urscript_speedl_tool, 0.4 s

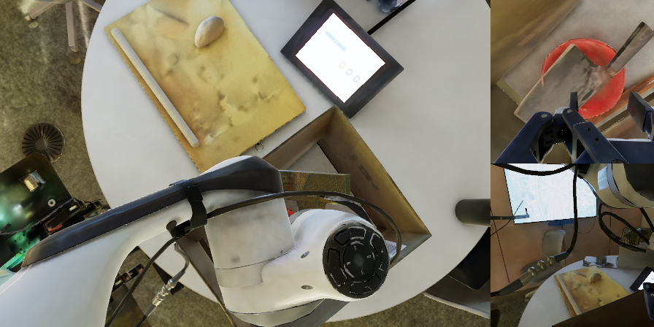R 121 637 -55, 1 100 -1, 100 -1 -8, 53. Camera 933, 5 99 12, 100 -5 0

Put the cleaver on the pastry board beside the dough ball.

speedl(in_tool([-0.008, 0.056, 0.102, 0.00, -0.01, 0.69]), a=5)
rq_move(98)
